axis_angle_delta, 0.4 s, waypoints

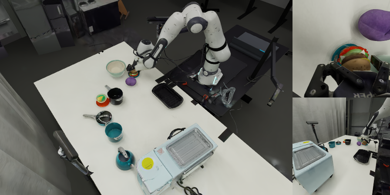R 428 -445 34, 21 -23 -95, 90 -33 28, 88. Camera 1163 501 1219, -42 -45 -79, -73 68 0

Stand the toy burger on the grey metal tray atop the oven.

position: 0.4 -0.7 -0.7; rotation: 0.22 -0.23 -0.95 0.3; gripper: 8.7
